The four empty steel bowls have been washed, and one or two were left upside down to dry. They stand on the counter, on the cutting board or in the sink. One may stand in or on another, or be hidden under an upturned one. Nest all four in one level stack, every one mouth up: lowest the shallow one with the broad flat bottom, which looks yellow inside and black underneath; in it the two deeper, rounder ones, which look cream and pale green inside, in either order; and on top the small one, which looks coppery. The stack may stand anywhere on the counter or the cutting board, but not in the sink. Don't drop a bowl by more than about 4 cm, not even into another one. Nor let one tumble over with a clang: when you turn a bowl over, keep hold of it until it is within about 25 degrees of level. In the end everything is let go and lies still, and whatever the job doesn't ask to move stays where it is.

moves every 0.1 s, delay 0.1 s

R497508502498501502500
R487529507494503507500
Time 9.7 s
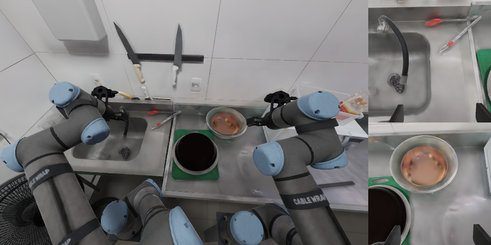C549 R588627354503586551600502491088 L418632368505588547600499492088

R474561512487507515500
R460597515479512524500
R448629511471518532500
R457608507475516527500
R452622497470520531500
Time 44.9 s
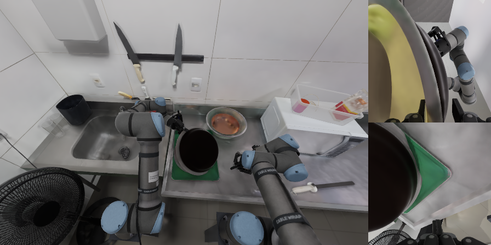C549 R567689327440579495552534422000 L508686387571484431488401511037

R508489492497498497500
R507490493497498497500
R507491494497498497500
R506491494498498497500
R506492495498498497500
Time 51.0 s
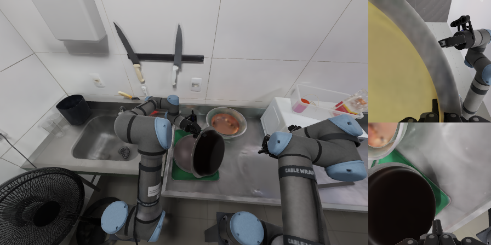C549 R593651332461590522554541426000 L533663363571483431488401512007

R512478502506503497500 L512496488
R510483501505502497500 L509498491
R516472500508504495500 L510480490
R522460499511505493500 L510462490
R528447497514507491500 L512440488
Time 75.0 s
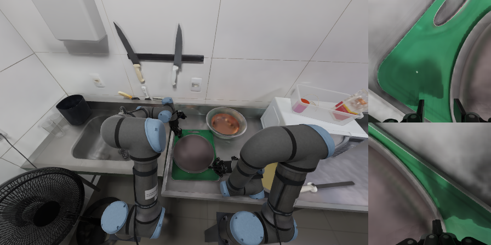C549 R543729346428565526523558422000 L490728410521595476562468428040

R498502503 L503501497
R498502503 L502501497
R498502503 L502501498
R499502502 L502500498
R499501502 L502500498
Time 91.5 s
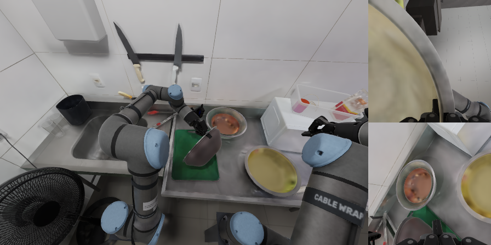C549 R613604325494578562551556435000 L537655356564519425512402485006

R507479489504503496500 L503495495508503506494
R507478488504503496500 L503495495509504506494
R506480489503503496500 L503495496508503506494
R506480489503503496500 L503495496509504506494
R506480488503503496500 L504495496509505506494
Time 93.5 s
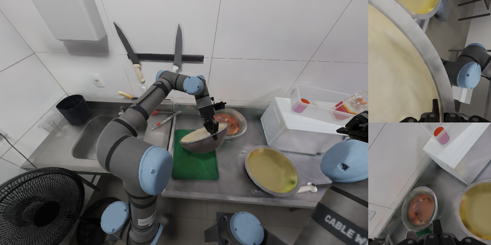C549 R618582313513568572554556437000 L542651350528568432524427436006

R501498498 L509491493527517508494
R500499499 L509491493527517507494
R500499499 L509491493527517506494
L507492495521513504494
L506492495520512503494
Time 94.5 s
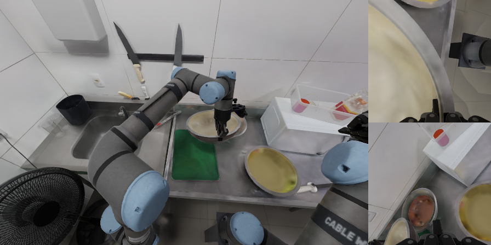C549 R618581312514568572554556437000 L546648347504594466506466406006

L505495496514509500494
L503496497511507500494
L503496497510506500494
L503496497509506500494
L503496497509506499494
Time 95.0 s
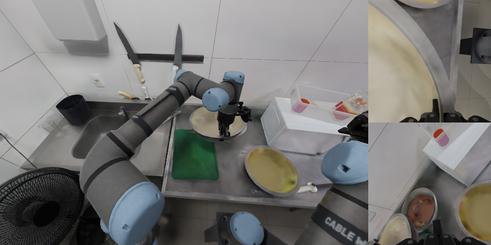C549 R618581312514568572554556437000 L548647346501598479498479402006

L503496497508505499494
L502497497508505499494
L502497498508505500494
L502497498507505500494
L502497498507505500494
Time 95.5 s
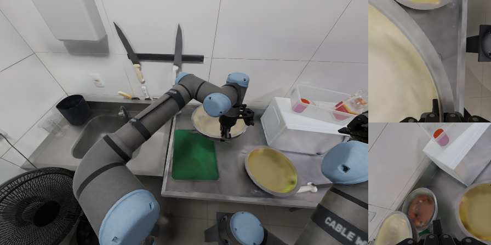C549 R618581312514568572554556437000 L549646346501599487493487401006

L502497498507505500494
L502497498507505500494
L502497498508505500494
L502497497508505500494
L502497497508505499494
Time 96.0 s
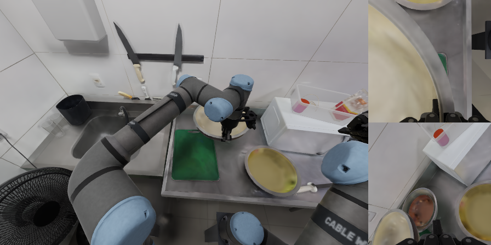C549 R618581312514568572554556437000 L549645345500600494488494401006

L502497497507504499494
L501497498505503499494
L500498499504502500494
L500498499
hold
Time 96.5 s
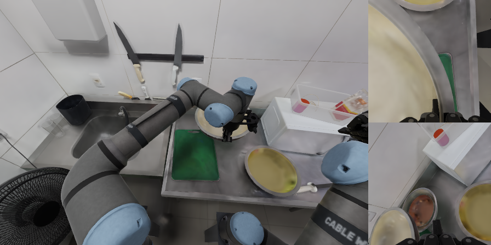C549 R618581312514568572554556437000 L550645345501600500484500401006

hold
hold
hold
hold
hold
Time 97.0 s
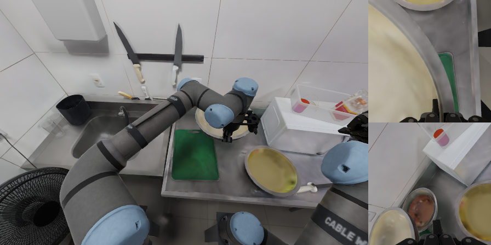C549 R618581312514568572554556437000 L550645345500600502484502401006

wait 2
L503502500499502500494
L511507501500507500494
L523515501500515501494
L538525501501525501494
L553535499502534502494
L565546496502543502494
L575555492502550503494
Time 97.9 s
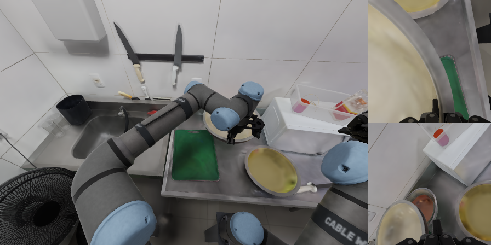C549 R618581312514568572554556437000 L558650345500600502466502406006

L582563487502555503494
L586569481503558504494
L586573476503558504494
L583574472503557504494
L576572469502553504494
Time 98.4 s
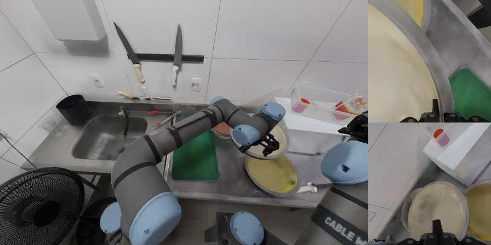C549 R618581312514568572554556437000 L581668340498600505421502439006

L566566470502547504494
L554556473502539504494
L540542479501529503494
L526528486501519502494
L515517491500511501494
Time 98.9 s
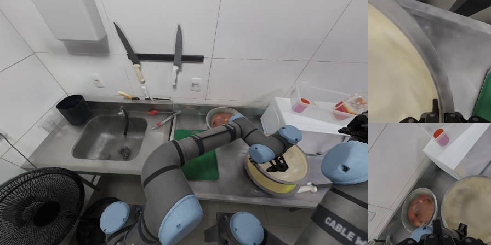C549 R618581312514568572554556437000 L600686332497600508402499480006

L508509496500506500494
L505505498
L503503499
L502502499
L501502499
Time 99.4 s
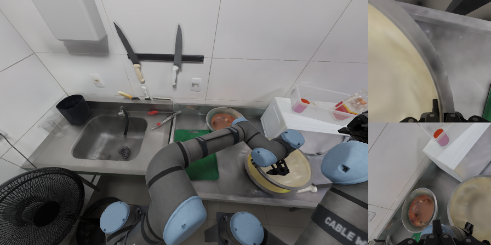C549 R618581312514568572554556437000 L603689331498600508401499487006

hold
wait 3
L503523504
L509566510
L510588513
L508578512
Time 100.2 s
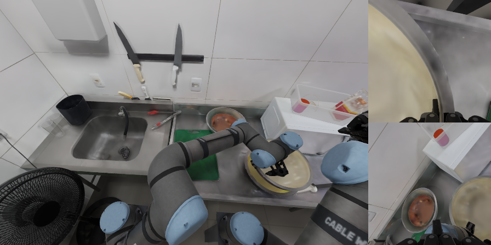C549 R618581312514568572554556437000 L604695331498600508401499488006

L505556509
L502532505
L501516503
L500507502
L500503502
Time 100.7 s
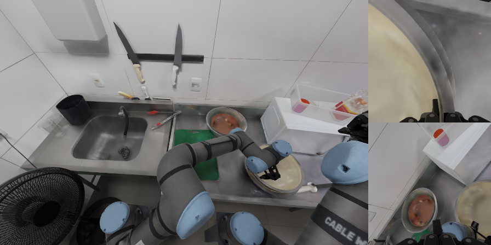C549 R618581312514568572554556437000 L606711333498600508401499488006

hold
hold
hold
hold
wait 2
L500499499500500500534
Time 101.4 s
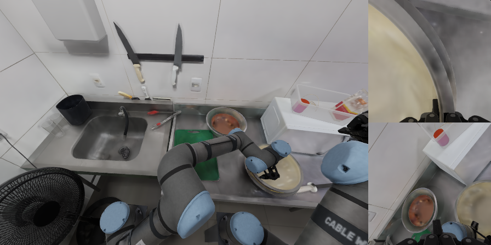C549 R618581312514568572554556437000 L606712334498600508401499487006

L500498499500500500534
L500498499500500500534
L500497500500500500534
L500484498500500500520
L501472497500500500506
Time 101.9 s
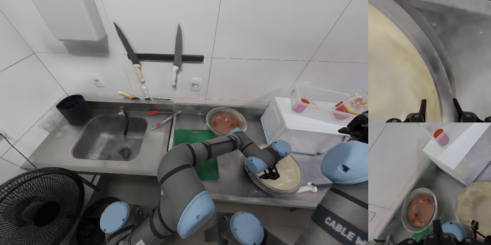C549 R618581312514568572554556437000 L605712334498600508401499487037

L501454496
L502439494
L502433493
L502430493
L501447495
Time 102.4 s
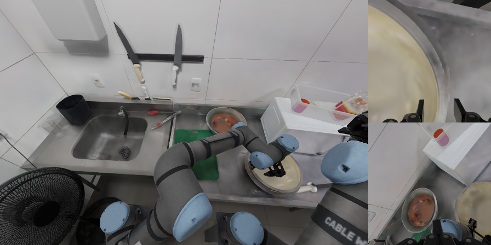C549 R618581312514568572554556437000 L606698333498600508401499487040

L501464496
L500480497
L500490498
L500495499
L500498499
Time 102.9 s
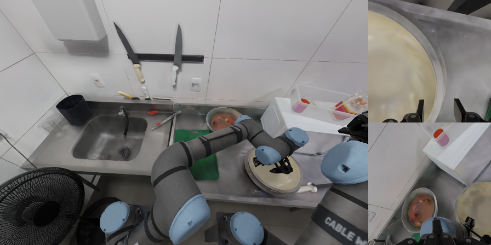C549 R618581312514568572554556437000 L606687332498600508401499487040

hold
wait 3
L495497507500498500500
L482488527500491499500
L460474555499481497500
L431458588498469494500
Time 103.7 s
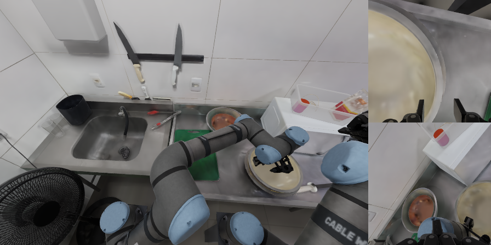C549 R618581312514568572554556437000 L605686333498600508401499485040

L438463577498472495500
L412451595498463492500
L431463571498471494500
L402452587498461492500
L422463566498470494500
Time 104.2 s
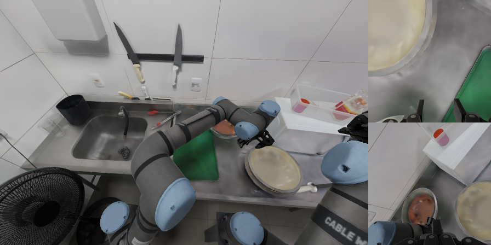C549 R618581312514568572554556437000 L585673358502600506411505455040

L389451580498459492500
L411463560498468493500
L378452570498457491500
L404464551499466493500
L374455555499456491500
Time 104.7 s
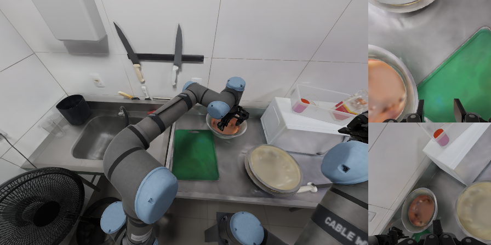C549 R618581312514568572554556437000 L556660380507599507434510425040

L402467539499466493500
L375460539499456490500
L404470527499466492500
L381466525499458490500
L369464517500453489500
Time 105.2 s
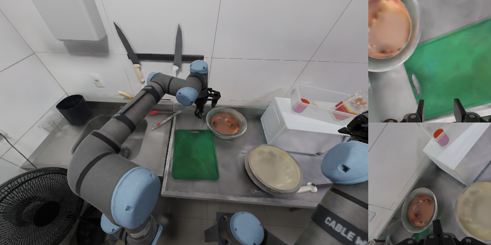C549 R618581312514568572554556437000 L523648393513599510470514406040

L393472512500461491500
L389473505500459491500
L398476498500461491500
L407480494500464491500
L426485493500471493500
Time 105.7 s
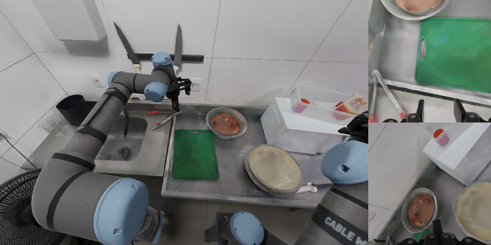C549 R618581312514568572554556437000 L489638396517597517513515402040

L450491494500480495500
L470495496500488497500
L484498497500494498500
L492500499500497499500
L496501499
